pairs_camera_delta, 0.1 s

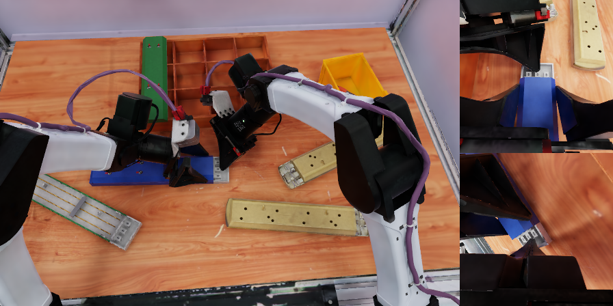R -16 22 750, -62 53 58, 51 -30 81, 0. L -59 28 737, 92 17 35, 4 85 -52, 63. Camera 697, 2 -46 -89

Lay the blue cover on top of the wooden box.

R: position x=+13 y=+15 z=+23 rotation rx=-0.4 ry=+4.3 rz=-2.2 | L: position x=+6 y=-12 z=-23 rotation rx=+1.7 ry=+4.8 rz=-0.2 grip=-41
